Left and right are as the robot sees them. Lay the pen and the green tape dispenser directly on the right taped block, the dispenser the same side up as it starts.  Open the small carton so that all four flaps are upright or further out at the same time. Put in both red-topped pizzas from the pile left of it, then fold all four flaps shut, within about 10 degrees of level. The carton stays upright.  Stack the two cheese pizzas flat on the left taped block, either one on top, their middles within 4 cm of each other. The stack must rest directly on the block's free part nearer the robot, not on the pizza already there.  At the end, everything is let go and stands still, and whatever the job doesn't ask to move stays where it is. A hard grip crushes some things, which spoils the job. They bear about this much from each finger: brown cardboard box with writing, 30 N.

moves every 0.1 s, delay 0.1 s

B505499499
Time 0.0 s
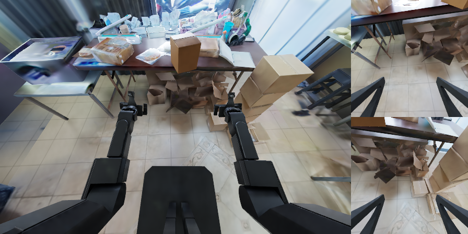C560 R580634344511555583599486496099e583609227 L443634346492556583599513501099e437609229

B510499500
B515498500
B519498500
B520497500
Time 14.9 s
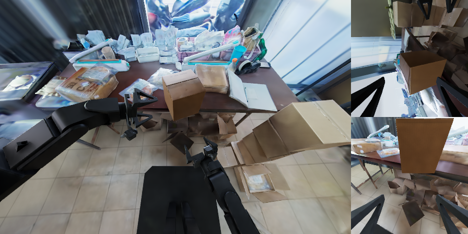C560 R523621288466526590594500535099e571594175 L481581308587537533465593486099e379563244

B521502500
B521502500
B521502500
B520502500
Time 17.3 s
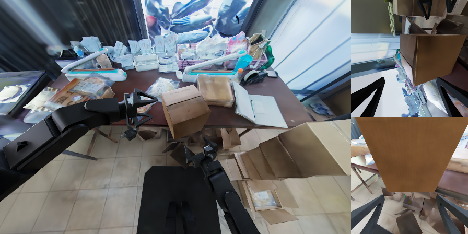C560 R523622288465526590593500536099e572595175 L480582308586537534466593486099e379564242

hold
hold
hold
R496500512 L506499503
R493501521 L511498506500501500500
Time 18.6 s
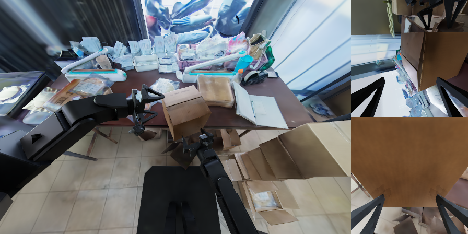C560 R521622300467525591594500534099e568601186 L487582312587538532464592488099e384568252

R496504505e505503510 L509499506
R496504505 L509499505
R501506503 L506499504
R501506501 L504499503
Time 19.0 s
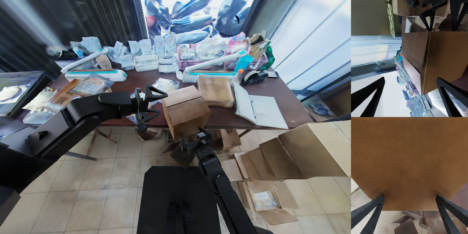C560 R519621301466524591594500535099e568602188 L490582313587538531464592488099e386569254

R501506501 L502499502
R501506501 L503499502
R501505501 L503499502
R501505501 L503499502
R501504500 L502499501
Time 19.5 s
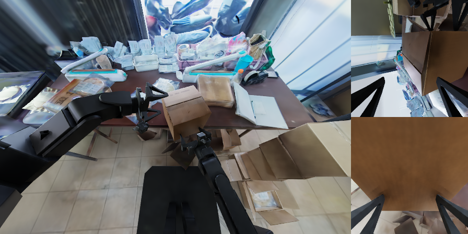C560 R519622301466525591594500535099e568602188 L490581313587538531464593488099e386570254

R501503500
hold
hold
hold
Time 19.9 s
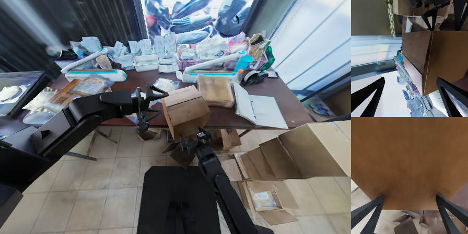C560 R519623301466525591594500535099e569602188 L490581314587538531464593488099e387570255

hold
L505499503
L510497505
L514494505
L513494504
L513495504
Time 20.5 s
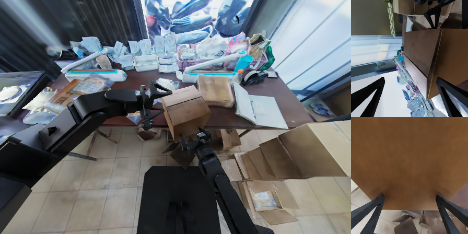C560 R519623301466525591594500535099e569602188 L495580316587538532464592488099e390572259

L513495504
L514494504
L513494503
L509496501
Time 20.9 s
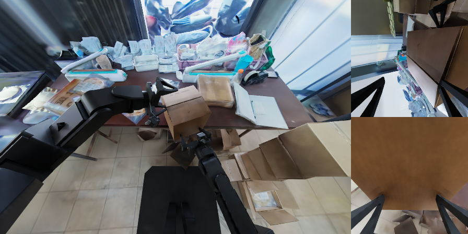C560 R519623301466525591594500535099e569602188 L499579318586538532463592488099e393574263

L504497499
L506486497
L509473496
L514469484503502498500
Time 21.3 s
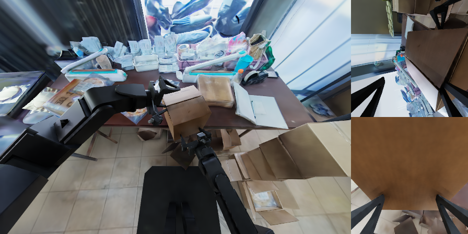C560 R519623301466525591594500535099e569602188 L501578318585541532462591484099e396574266

L515474472504502497500
L515486460501503498500
L515488459500502497500
L515495456499503497500
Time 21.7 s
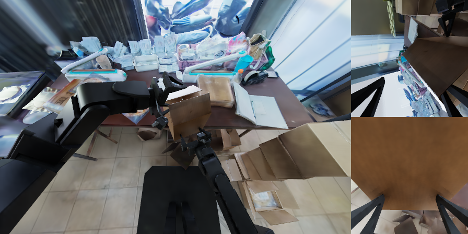C560 R519623301466525591594500535099e569602188 L505570310585540534462592488099e400576269

L514499456499503498500
L512501459499502498500
L512501463499503497500
L510503467498503499500
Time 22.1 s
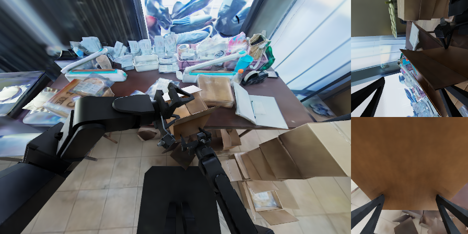C560 R519623301466525591594500535099e569602188 L510569297586538534464593489099e404582266

L506502478e501503496
L506500479498503498500e499501497
L503504481
L502502482
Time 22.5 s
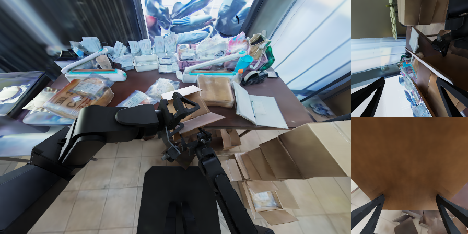C560 R519623301466525591594500535099e569602188 L513570292586538534464593489099e406584266

L503502481
L504502481498502499500
L504502481498502499500e499502496
L504502482497502499500e498500497
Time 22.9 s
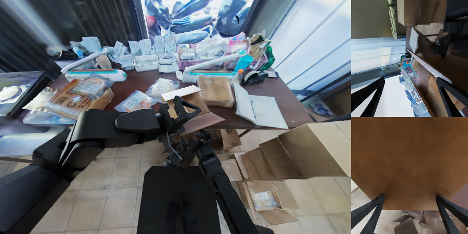C560 R519623301466525591594500535099e569602188 L513570289586538534463592490099e407585266

L502503484498502499500
L500501490
L498502492
L498503492
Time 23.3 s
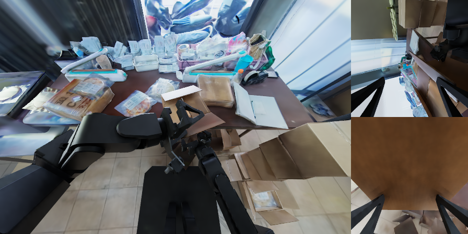C560 R519623301466525591594500535099e569602188 L515570286587537533464593489099e408585266

L498503492
L498503492
L498502495
L499501497
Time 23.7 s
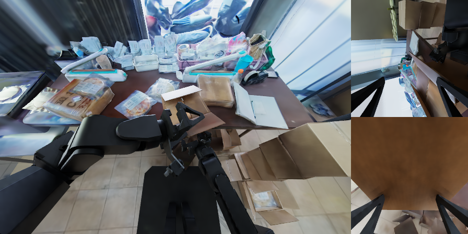C560 R519623301466525591594500535099e569602188 L515571285587537532465593489099e408586265

hold
hold
hold
hold
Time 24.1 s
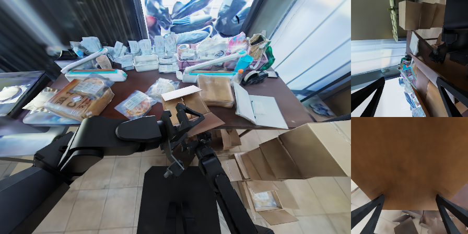C560 R519623301466525591594500535099e571602188 L515571284587537532465593488099e406585264

hold
R511498496 L494504514
R521497492500499500500 L489508527
R530492496500495498500 L483516542500497504500
R534486500500492498500 L484515544500497504500
R534480507502491498500 L486510546501497502500
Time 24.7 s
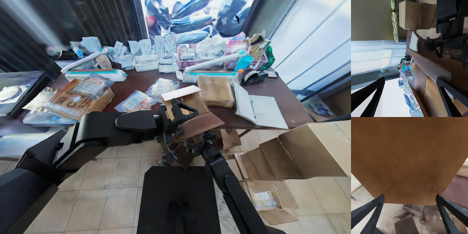C560 R527623299458528586590502543099e581599189 L511574293589536529466593488099e400580263

R533478511503491498500 L485509546501497502500
R532477513504491499500 L483509546501497503500e488479511
R532478511503491499500 L483505547502497503500e489479513
R532481510502491498500 L482503548502497503500
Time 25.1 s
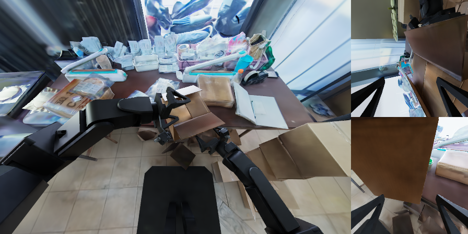C560 R538617301445528579583503556099e598594195 L507577306589537529466593488099e396575266

R531481511503491498500 L484501547501497502500
R530482511502491498500 L483499548501497502500
R531485511501491497500 L482495549502497501500
R529484513501490497500 L481490548502496502500
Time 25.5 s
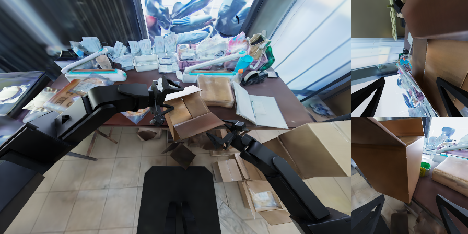C560 R548610304433527570573502569099e614586203 L503577320589537527466593487099e394570270

R527481515501489498500 L481486547502496502500
R520477518497495494500 L483480546503497501500
R515476519493503489500 L482479547502497500500
R499467514494503490500 L482482547502497500500
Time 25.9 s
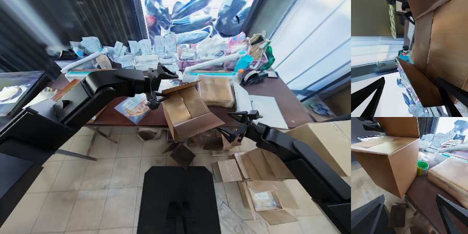C560 R557606309431536562568503574099e624579212 L498575331588538527464592487099e394565274

R489459512496500492500 L482486548503496500500
R486459514496500492500 L481488544503496500500
R485464512495500492500 L480488538501497500500
R483463511496499493500 L475479525
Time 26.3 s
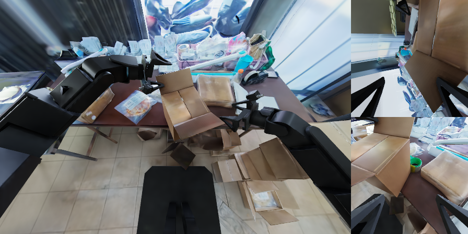C560 R557596315441554559572503569099e626577222 L492572344588538529465593487099e394561278

R484464511496500492500 L472470516502498501500
R482465511495500493500 L466467506503497501500
R478465511495500494500 L465465502503497500500
R473469510494501493500 L470475491500492502500
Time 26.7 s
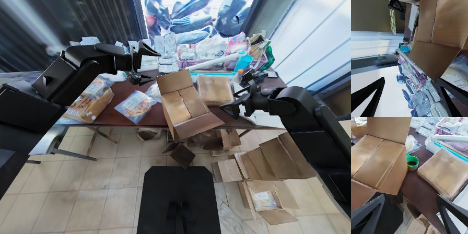C560 R554584322453571552576501565099e624577241 L480565347587539530464592485099e388555275

R469471509494501493500 L473482486499484505500
R464476507495505496500e479494556 L478488475498485505500
R463480505496509500500e481487553 L480499468497486505500
R462488498496507498500 L479503470496485505500
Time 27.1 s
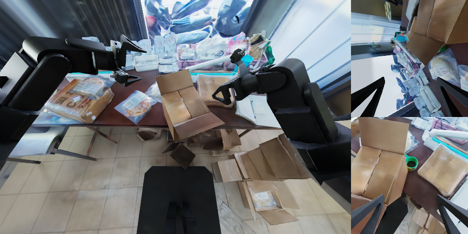C560 R545576326466581548584503554099e617574263 L469563340573548548462588470099e381552266

R459492497496506499500 L479500470496486505500
R459493496496505499500 L478498472497485505500
R462494497497506498500 L477500472497485505500
R461499496496506498500e468450557 L477501473497485506500
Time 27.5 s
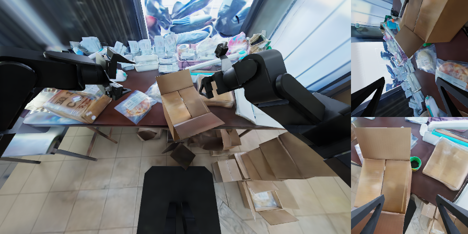C560 R534575327473585545591507541099e613561282 L460565330559556558464582456099e377553256

R462502496495507497500e460453552 L477501473496484506500
R473511497497502497500 L479500476497486505500
R481518499 L481501480498489505500e488479480
R493524496e495506501 L485501483497491504500e490480484
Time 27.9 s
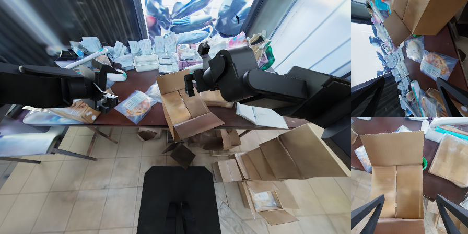C560 R522577327478587544594507533099e602547298 L450567319539565566470576443099e373549246

R495517496e497497503 L492500490498495503500
R497510497 L496502491498497501500
R498505501 L494502490498495501500
R498509499 L492503490498495503500
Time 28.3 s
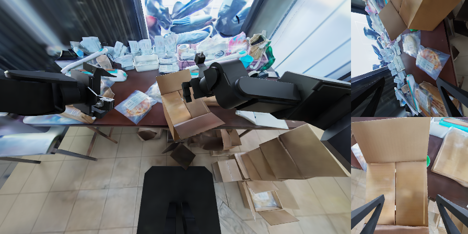C560 R521582326478587543594507533099e601548299 L447568315531568567473574438099e370545242

R499511497e500496502 L495501492499497502500
R499512496e500495502 L497500493499497500500
R501506499 L495501492498497501500
R500502501 L495500494499497502500
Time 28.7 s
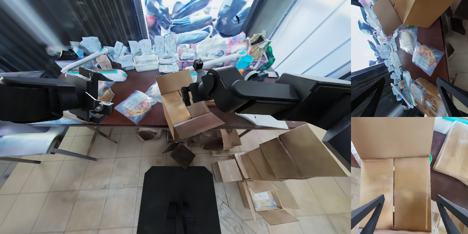C560 R521586325478588542594507534099e601548299 L445569312526570567474572435099e369542240

R499504501 L495500495499497501500
R500505500 L498500496
R500504499 L498499498
R500504497e500499500 L500498500
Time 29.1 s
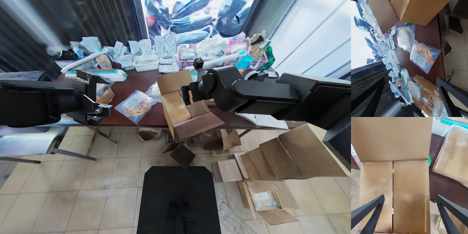C560 R521586326478588543594507534099e601548299 L443569311523571567475571434099e368540238

R500504497 L500498500
R500502497 L500498500
L500498500
L499498501
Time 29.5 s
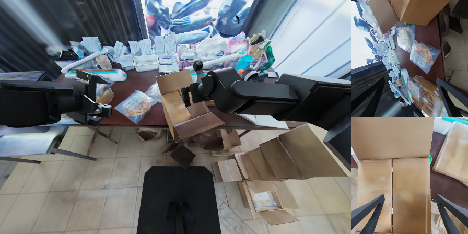C560 R521588326478588542594507534099e601548299 L444569311524571567475571434099e368540238

L499498501
L499498501
hold
hold
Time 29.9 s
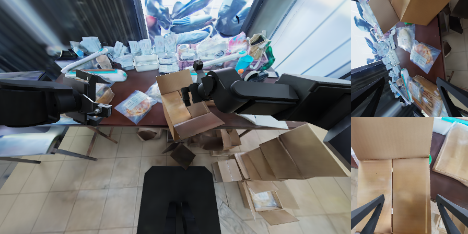C560 R521588326478588542594507533099e601548299 L443569311524571567475571434099e368540238

R500504500
R500508501
R501508500
R502511499
R502511501499500500500
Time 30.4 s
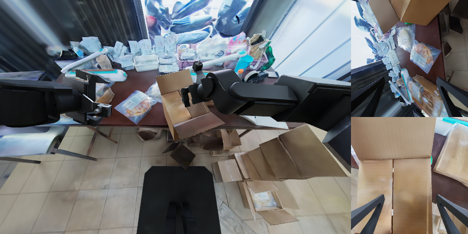C560 R520589326477587543594507535099e601549298 L443569311524571567475571434099e368540238

R503512501
R505512501
R504510502498501499500
R503511502
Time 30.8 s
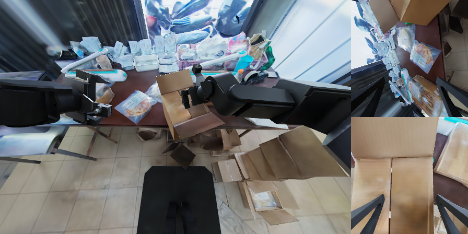C560 R521592326477587543593507536099e602551297 L443569311524570567475571434099e368540238

R503508501
R503507499
R502505499
R502505499
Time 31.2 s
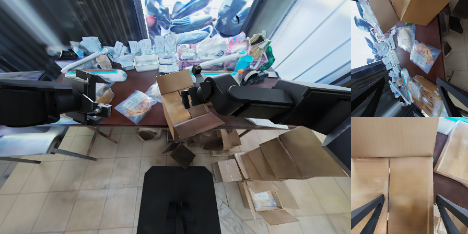C560 R521593327477588543593507536099e602551297 L443569311524570567475571434099e368540238

R502505499
R502505499
R502504500
R502504500
R502504500
R502503500500500500495
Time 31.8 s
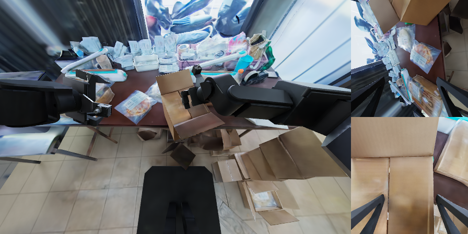C560 R521593327477588542593507535099e602552297 L443569311524570567475571434099e368540238

R502503500500500500495
R502503500499501499490
R503502500499501499490
R503502500499501499490
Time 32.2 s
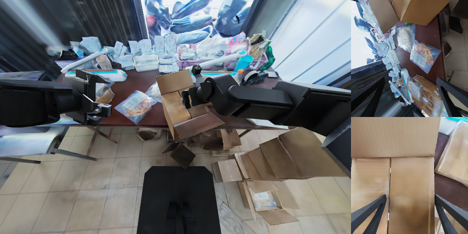C560 R520593327476587543593508536090e602552296 L443569311524570567475571434099e368540238

R502502500499500499490
R501502500500500499490
R500500500500500500492
R499500499500499500495
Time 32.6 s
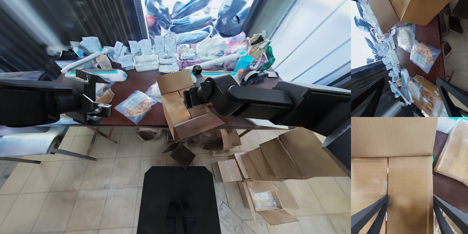C560 R521593327477588542593508535082e602552296 L443569311524570567475571434099e368540238

R500500499500499500495
R500500499500500500505
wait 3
R500497499497499507508
R501494500495499514500
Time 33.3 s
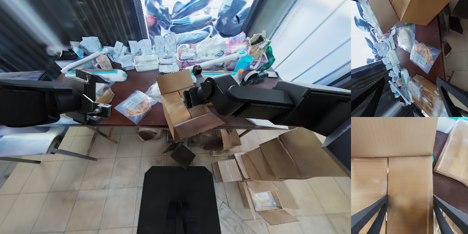C560 R521593327474588540593511536082e604554294 L443569311524570567475571434099e368540238

R503493500494501518500
R503492500493501518500
R504491501493501518508
R505491501493501517500
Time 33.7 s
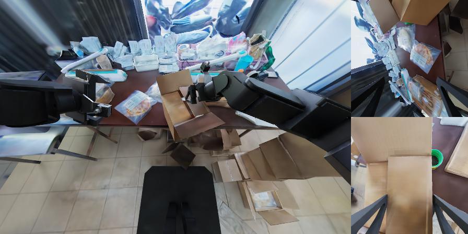C560 R522590327452582532586538534085e612561283 L443569311524570567475571434099e368540238

R506491502494501517500
R506491503494502517508
R505495502497502510500
R503497502500501503500
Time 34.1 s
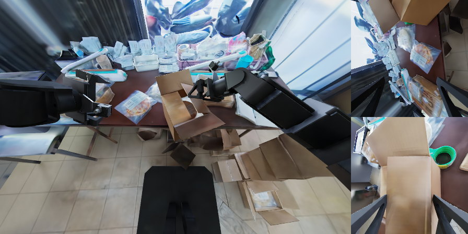C560 R523588327436572526576557530087e616566275 L443569311524570567475571434099e368540238

R502498502
R502498502
R502498502
R502498501
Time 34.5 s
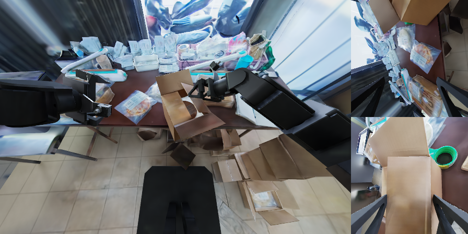C560 R523588327435572526576558530086e616567274 L443569311524570567475571434099e368540238

R502499501
hold
R502499501500501500514
R501499501500501500514
R500498501500500500509
R497495500
